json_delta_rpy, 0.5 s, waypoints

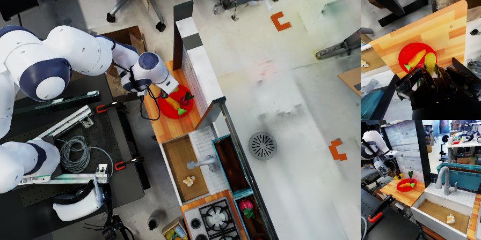R 584 164 206, 17 -5 -98, 29 96 0, 30. Camera 534 -187 1388, 5 16 -99, 95 -31 0

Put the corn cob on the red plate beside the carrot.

{"arm": {"position": {"x": 31.4, "y": -6.6, "z": -9.2}, "rotation": {"roll": -0.2, "pitch": 0.3, "yaw": 0.5}, "grip": 0.00}}
